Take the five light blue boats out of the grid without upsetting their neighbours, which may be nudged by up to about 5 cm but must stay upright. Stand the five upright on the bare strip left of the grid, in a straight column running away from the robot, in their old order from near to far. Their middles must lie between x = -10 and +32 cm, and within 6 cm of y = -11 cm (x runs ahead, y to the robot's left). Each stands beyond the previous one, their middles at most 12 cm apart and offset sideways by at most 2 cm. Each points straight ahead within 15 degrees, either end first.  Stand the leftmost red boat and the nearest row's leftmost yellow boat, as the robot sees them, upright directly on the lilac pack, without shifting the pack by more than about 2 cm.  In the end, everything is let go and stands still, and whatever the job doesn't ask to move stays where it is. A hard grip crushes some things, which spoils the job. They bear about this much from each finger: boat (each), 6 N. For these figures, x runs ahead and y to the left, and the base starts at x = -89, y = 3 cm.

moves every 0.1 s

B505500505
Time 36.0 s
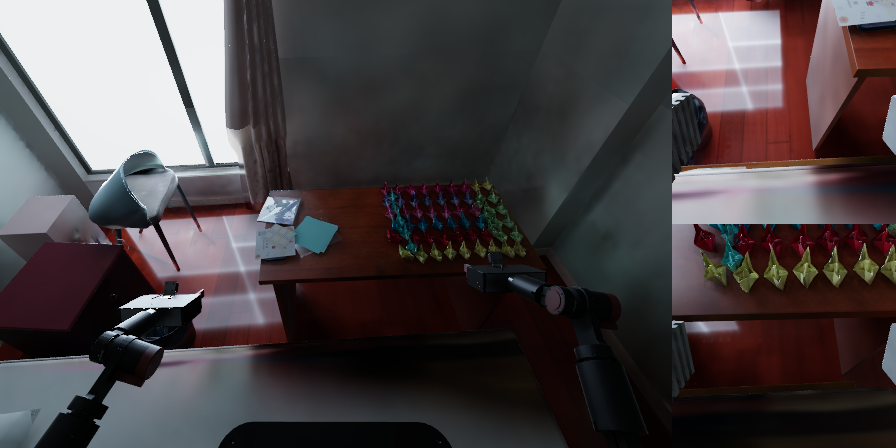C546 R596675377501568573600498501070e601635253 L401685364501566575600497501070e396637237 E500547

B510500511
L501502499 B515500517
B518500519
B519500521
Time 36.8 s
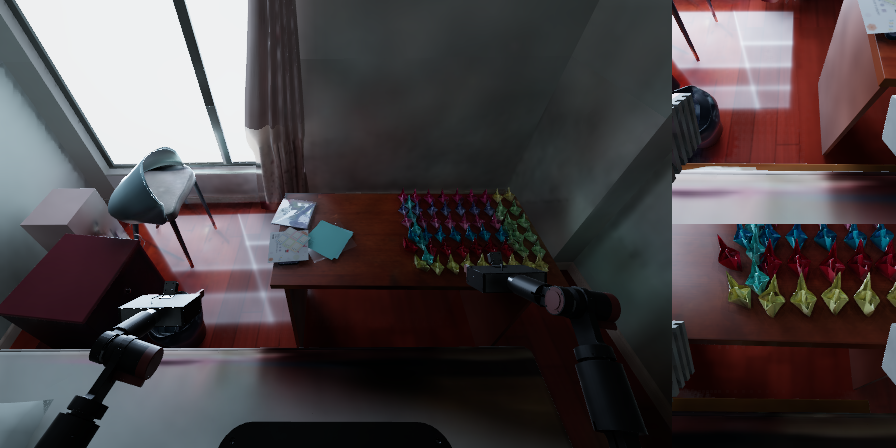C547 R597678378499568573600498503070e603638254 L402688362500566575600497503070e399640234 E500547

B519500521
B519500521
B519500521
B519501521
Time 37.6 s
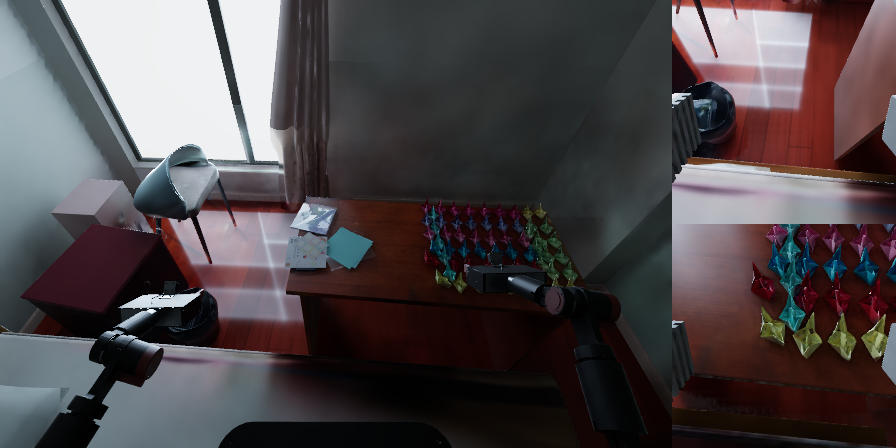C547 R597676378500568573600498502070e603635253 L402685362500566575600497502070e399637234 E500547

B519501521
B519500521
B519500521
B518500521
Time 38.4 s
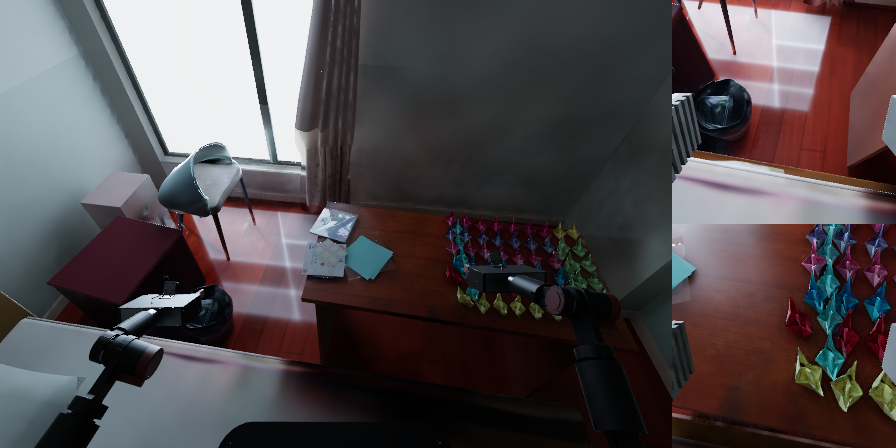C546 R599677378500568573600498501070e604636253 L404686364501566575600497501070e399639237 E500547

B519500521
B519500521
B519500521
B519501521
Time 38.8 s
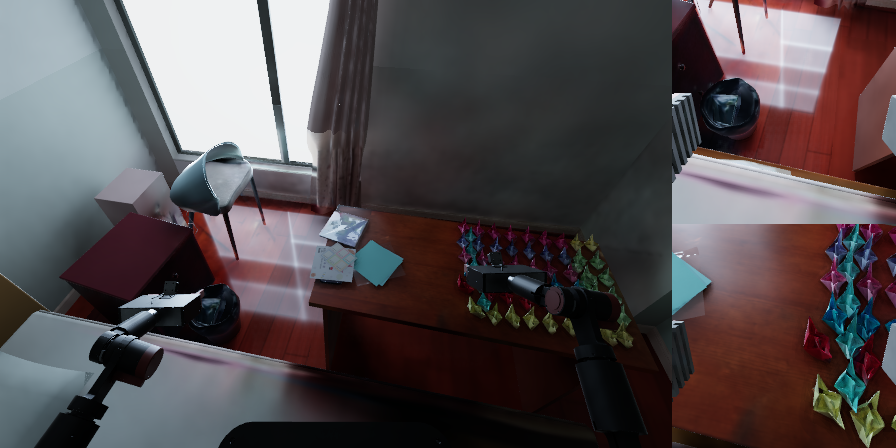C547 R598676378499568573600498502070e605635253 L404686362500566575600497502070e400638234 E500547

B518501521
B518501521
B518501521
B519500520
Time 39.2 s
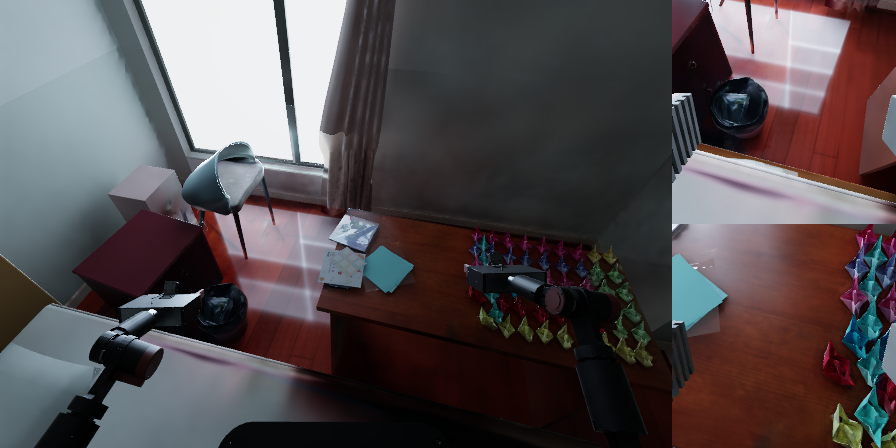C546 R595676376500568573600498501070e600635251 L400685362501566575600497501070e395637235 E500547

B519500521
B519500521
B519501521
B519501521
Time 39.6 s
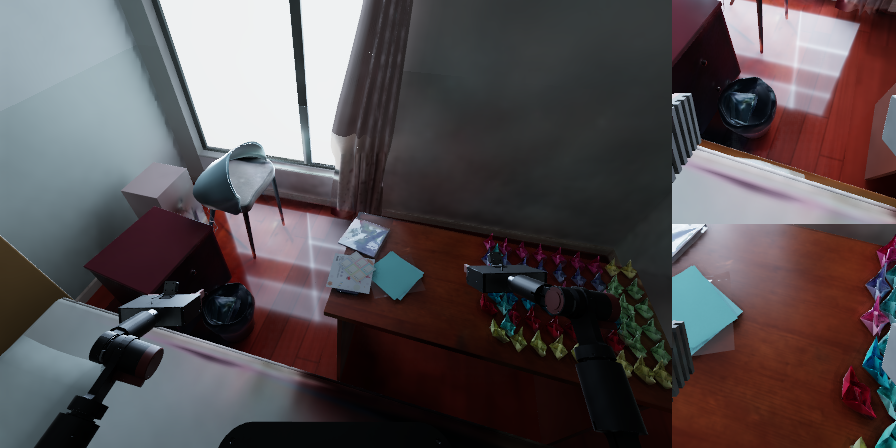C546 R594673380499568573600498502070e600633255 L399683364500566575600497502070e396635236 E500547

B519501521
B519500521
B518500521
B518500521
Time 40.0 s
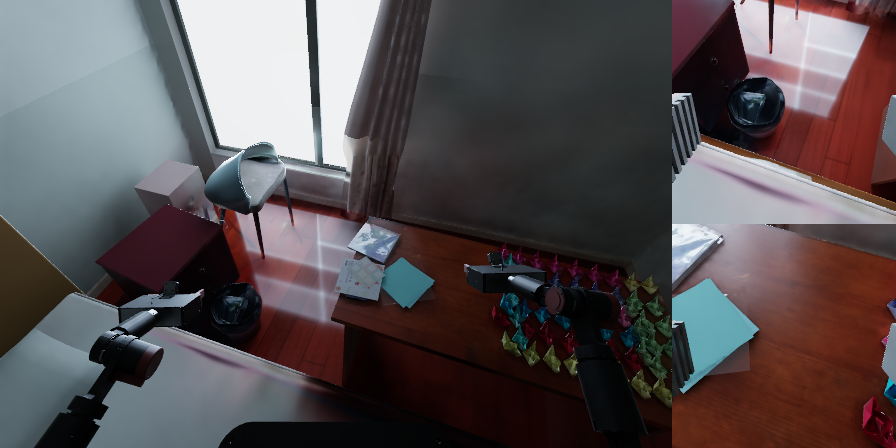C547 R597676377500568573600498502070e603635253 L402685363500566575600497502070e398638235 E500547

B518501521
B519501521
B519501521
B519500521
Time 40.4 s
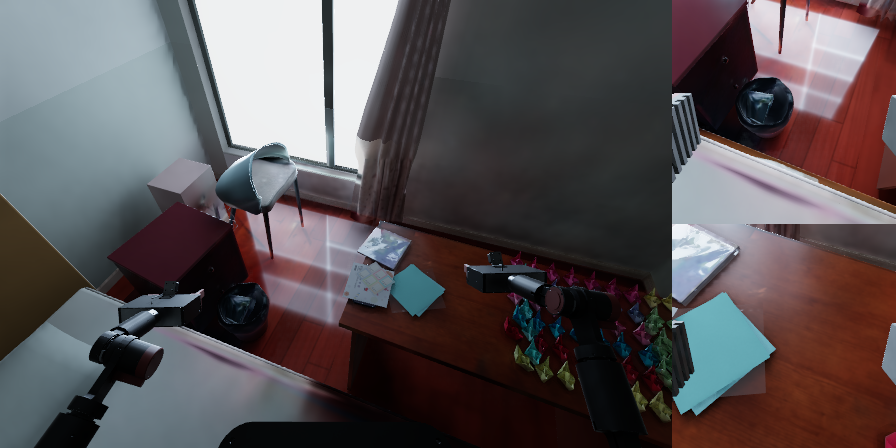C547 R602673377501568573600498501070e607632252 L408682364501566575600497501070e402635236 E500547

B519500521
B519500521
B519500521
B519501521
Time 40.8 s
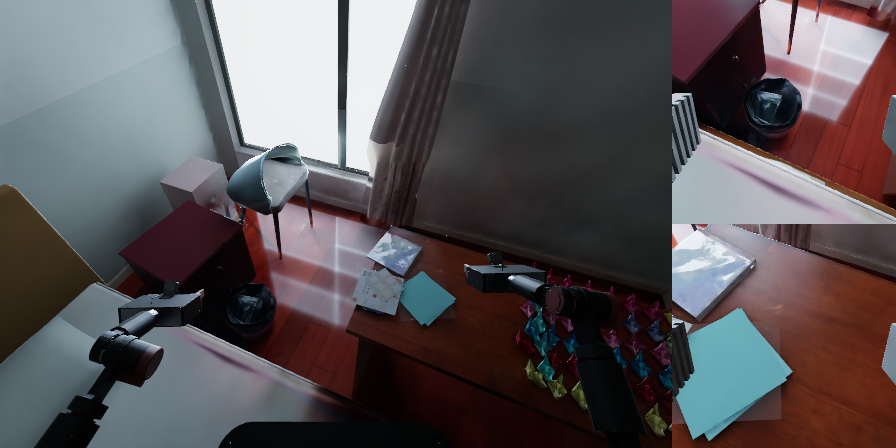C546 R598675380499568573600498502070e604635255 L403685364500566575600497502070e400637236 E500547

B519501521
B518501521
B518500521
B518500520
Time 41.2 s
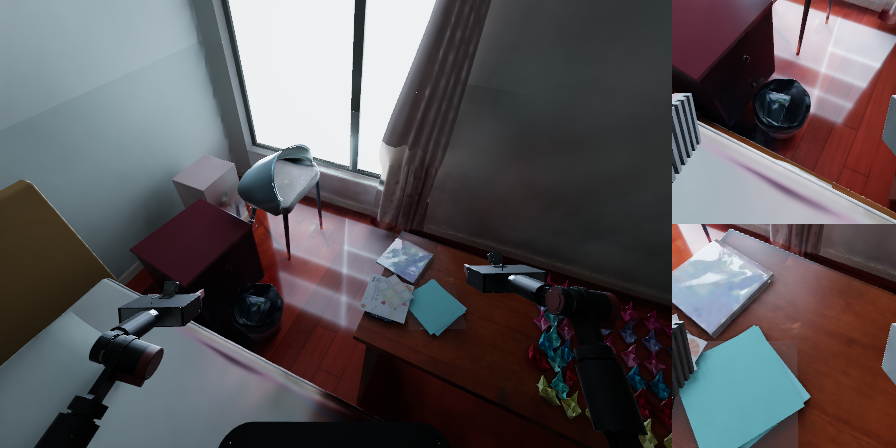C547 R596677375500568573600498502070e602636250 L402686360500566575600497502070e398638233 E500547

B519500521
B519500521
B519500521
B519500521
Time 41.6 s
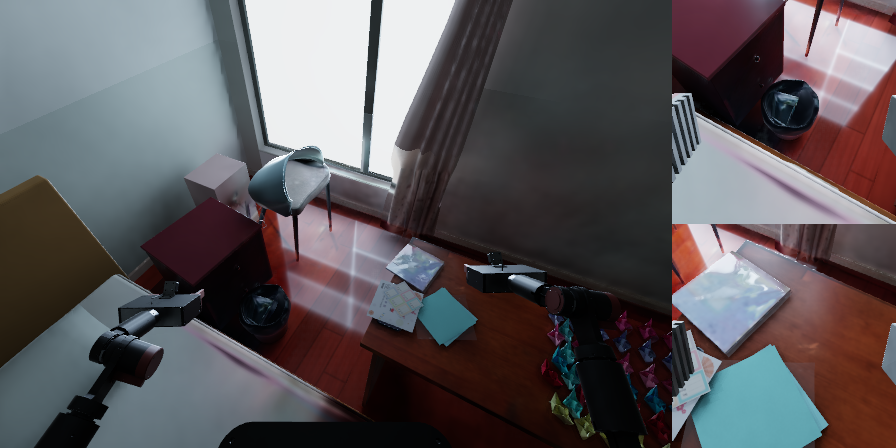C546 R592675382501568573600498501070e596634257 L397684369501566575600497501070e391636242 E500547

B519500521
B519501521
B519501521
B519501521
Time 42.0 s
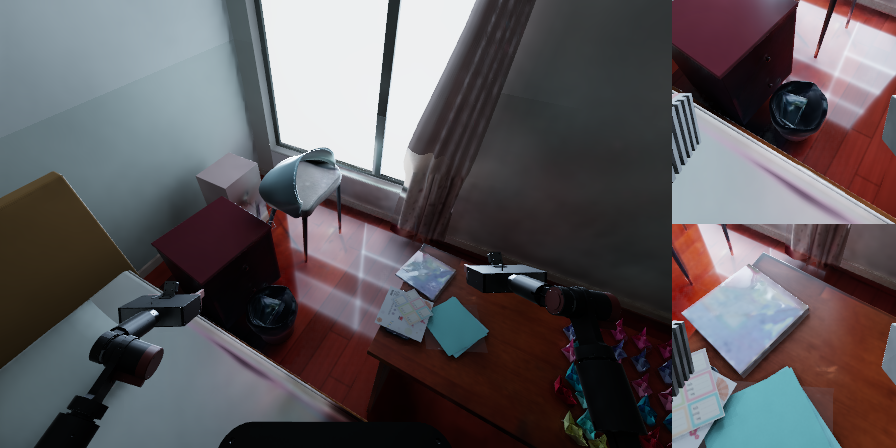C547 R598675378500568573600498501070e603634253 L403684364501566575600497501070e399636237 E500547

B519500521
B519500521
B519500521
B518500521
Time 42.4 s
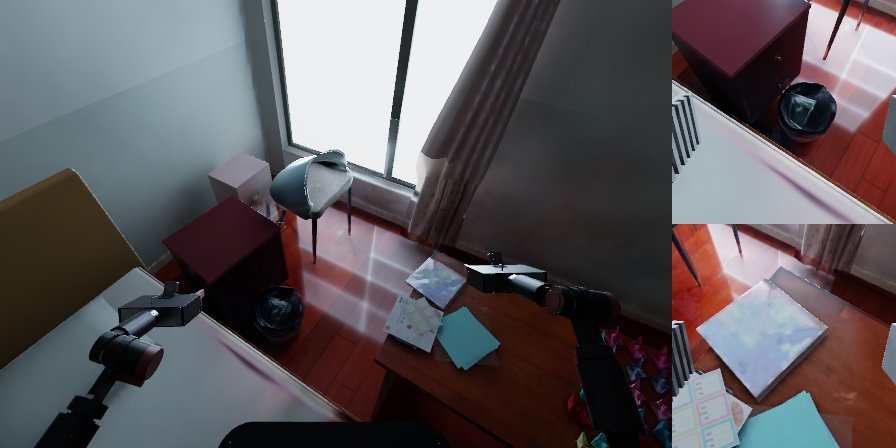C547 R595677379500568573600498502070e601637255 L400687364500566575600497502070e397639236 E500547

B518500521
B518500521
B519500521
B519500521
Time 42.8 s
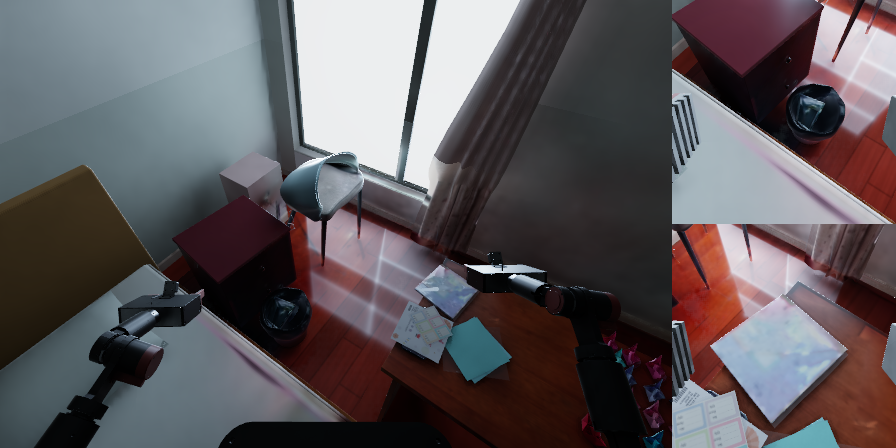C546 R599675379500568573600498502070e605634254 L404684363500566575600497502070e401636235 E500547

B519500521
B519500521
B519500521
B519501521
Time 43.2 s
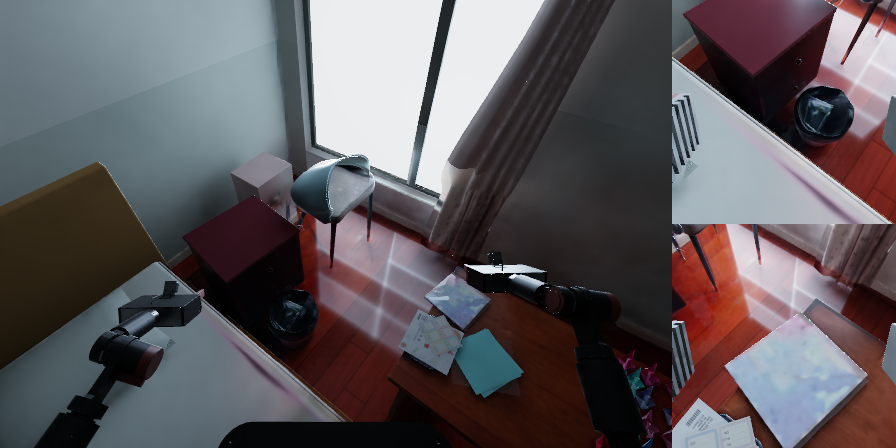C546 R598676379500568573600498502070e604635254 L403685364500566575600497502070e400637236 E500547

B519501521
B519500521
B519500521
B519500521
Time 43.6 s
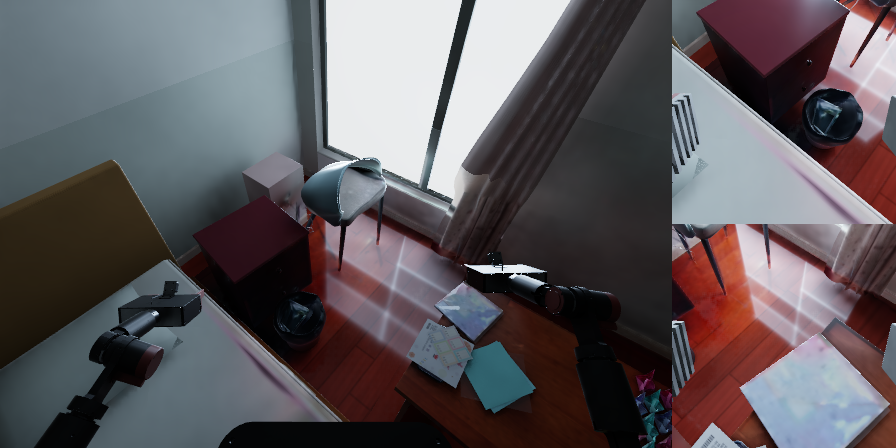C547 R598676379500568573600498502070e603636254 L403686364500566575600497502070e399638236 E500547

B519500521
B519500521
B514500515
B509500509
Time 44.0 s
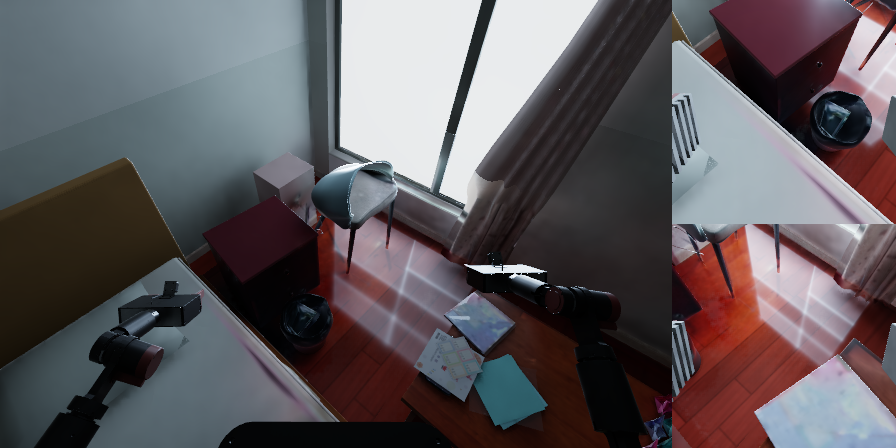C546 R598675380500568573600498502070e605635254 L404685364500566575600497502070e400637236 E500547

hold
hold
hold
hold
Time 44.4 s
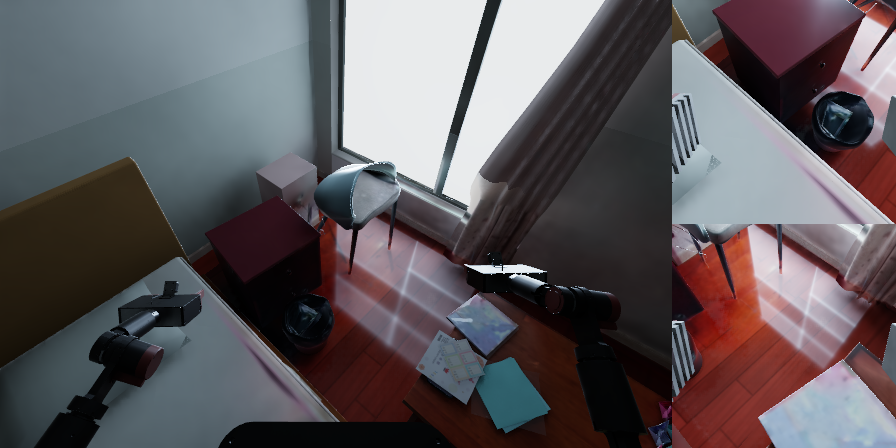C546 R599675379500568573600498502070e605635254 L404685364500566575600497502070e400637236 E500547

hold
B497497500
B493494500
B489491500
B486489500
B485488499
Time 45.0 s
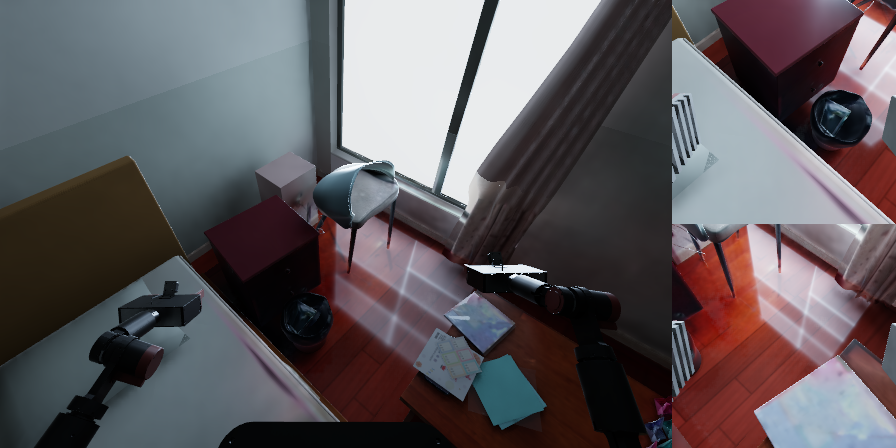C546 R596676379500568573600498502070e602635254 L402685364500566575600497502070e397637236 E500547

B489492499
B493495500
hold
hold
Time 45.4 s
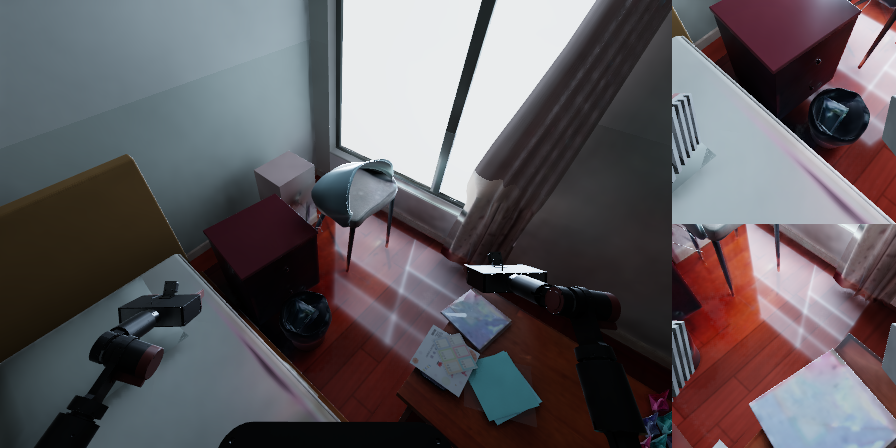C547 R596676377500568573600498501070e600636252 L401686364501566575600497501070e396638236 E500547

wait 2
R505507493498501501500e500501496
R517527473493504502500e500503483
R533551444487508504500e501505466
R547568414482512505500e502505451
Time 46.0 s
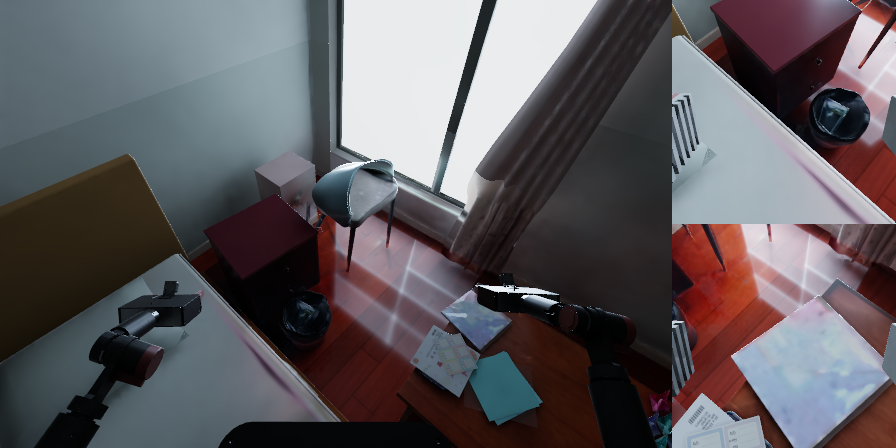C547 R606691361503577563600502492070e601637243 L401686364501566575600497501070e396638236 E500547

R557576387477515505500e503501440
R564574363474517504500e503496433
R538541415485510502500e502496459
R538533406485511501500e502492458
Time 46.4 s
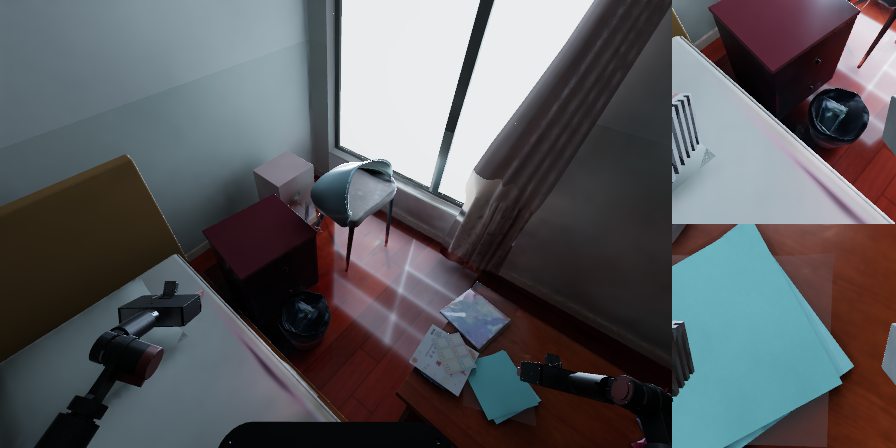C547 R627715316509592537596502472070e602636220 L401686364501566575600497501070e396638236 E500547

R556536361478516501500e503484441
R538524400484511501500e503488460
R534510407486510500500e503485464
R545504376482513499500e503478453
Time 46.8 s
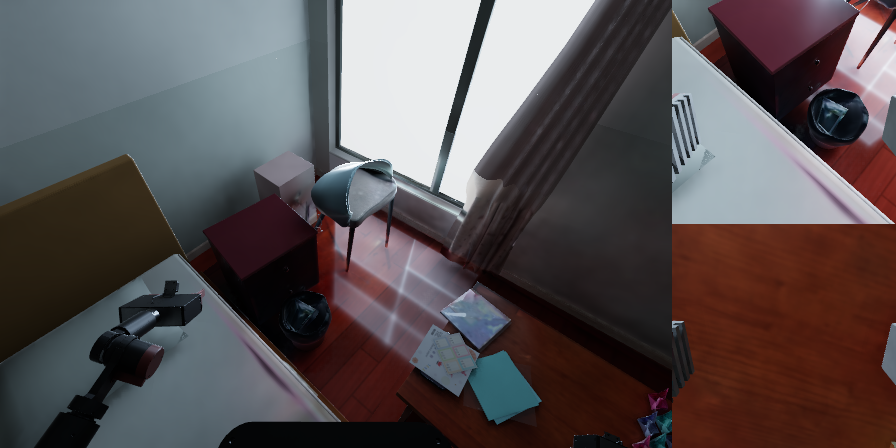C547 R645724269512599511589494455070e603630202 L401686364501566575600497501070e396638236 E500547

R546497368480513498500e504474452
R533490402485510497500e503478465
R519491442492506498500e501486479
R507496478497502500500e500495492
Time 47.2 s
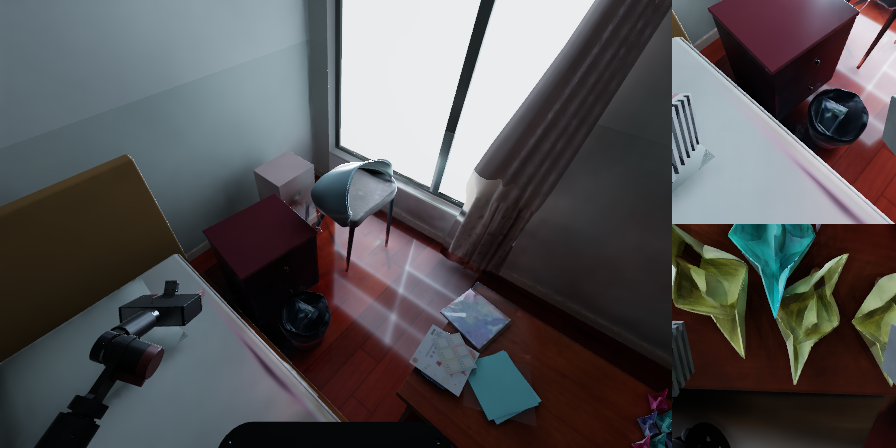C547 R657721233515598490583482447070e604622189 L401686364501566575600497501070e396638236 E500547

R501500496
hold
hold
hold
